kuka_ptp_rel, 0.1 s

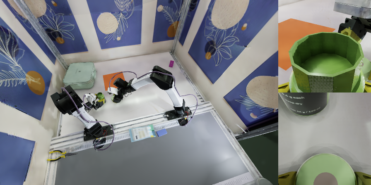R joints 58 124 78 -4 -13 -15, 255 166 7, 13 64 -75, 98 -20 -1, 46. L joints 31 95 16 15 81 64, 253 261 56, 56 -81 -15, -82 -57 -1, 50. Camera -272 89 813, 55 -14 -83, -25 -97 1

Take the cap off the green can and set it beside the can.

R: GRIP(1.9)
L: PTP_REL {A1 0.06, A2 0.60, A3 -0.06, A4 1.57, A5 0.63, A6 0.01}
L: GRIP(9.5)
